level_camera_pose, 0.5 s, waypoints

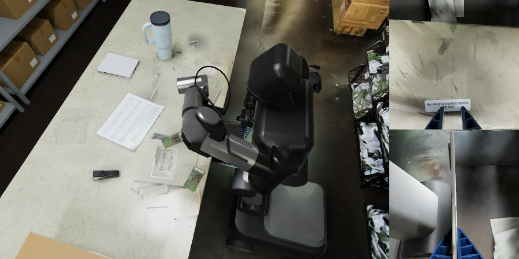R 262 1109 624, -19 63 -76, -97 1 24, 3. L 36 1008 644, 17 99 -3, -16 0 -99, 17. Camera 1021, 0 86 52, 100 0 0
R565777406481563424403501524003 L509752411517599497484500401017

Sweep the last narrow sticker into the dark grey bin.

R565777406481563424403501524000 L517752410517598497484500401016
